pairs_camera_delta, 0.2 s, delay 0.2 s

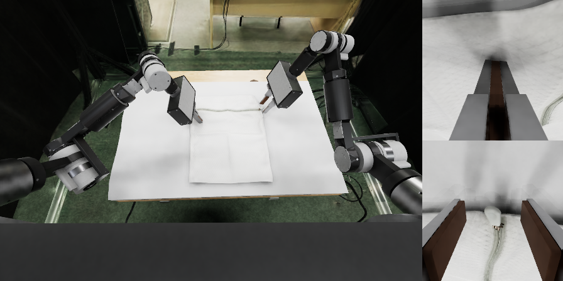R 212 -136 798, -31 48 82, 14 88 -45, 36. L -45 -78 770, 42 46 79, 5 -88 48, 0. Base. Head 0 60. Camera 650, 1 -50 -87

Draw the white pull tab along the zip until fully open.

R: position x=+1 y=-3 z=-8 rotation rx=-0.2 ry=+0.1 rz=+0.0 grip=+1 | L: position x=-2 y=-2 z=-7 rotation rx=-0.2 ry=-0.2 rz=+0.2 | base forward=+0 left=+0 turn_left=+0.0 | head pan=+0.0 tilt=-0.1
